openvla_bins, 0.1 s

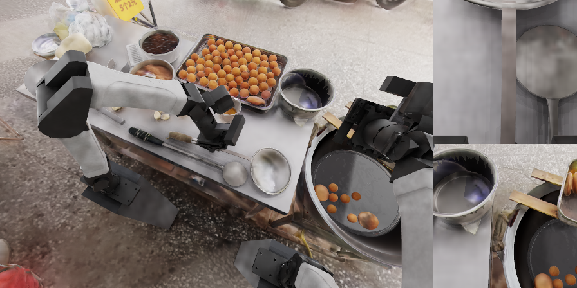R 337 -8 490, 30 -28 91, 91 38 -18, 73. L -15 13 691, 39 59 71, -38 80 -46, 17. Camera 946, 0 -45 -89

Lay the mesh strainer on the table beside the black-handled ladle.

128 128 128 128 128 128 250 128 128 128 128 128 128 12
